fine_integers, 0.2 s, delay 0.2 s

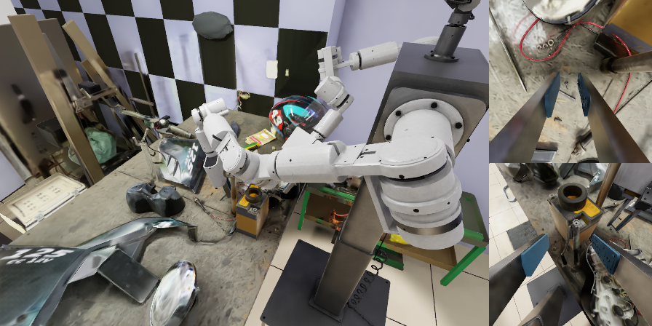R 288 185 155, 34 60 -72, 87 -50 0, 60. L 479 207 37, -27 -9 -96, -49 87 6, 24. Camera 87 747 696, 41 -67 -62, -86 -51 0
28832,18546,15458,-22562,-13103,-9093,6021,47884,20708,3733,7341,-27541,226,2369

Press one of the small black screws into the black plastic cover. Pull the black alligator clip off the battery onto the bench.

29655,19350,13361,-22472,-13157,-9191,6051,48090,20415,2479,7579,-27482,258,1833
